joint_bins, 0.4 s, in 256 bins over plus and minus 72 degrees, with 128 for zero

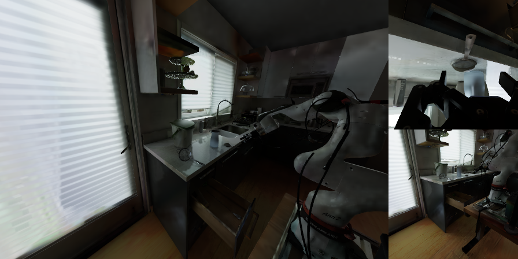R joints -92 37 53 -109 34 134 -110, 570 -344 66, 62 49 -62, -62 78 -1, 88. Camera 63 627 469, 76 -58 -29, -60 -80 3

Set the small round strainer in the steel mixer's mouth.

125 134 130 128 132 127 121 214
